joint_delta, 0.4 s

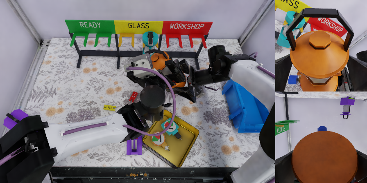R joints 4 107 79 -48 -55 103, 371 -118 176, 8 83 -55, -100 5 -6, 87. L joints -60 107 69 44 -54 -29, 371 -73 267, 99 -9 7, -12 -82 56, 98. Camera 14 7 708, 50 0 -87, 1 -100 1

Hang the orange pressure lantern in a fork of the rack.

R500500500500502500460 L500506503500501500501
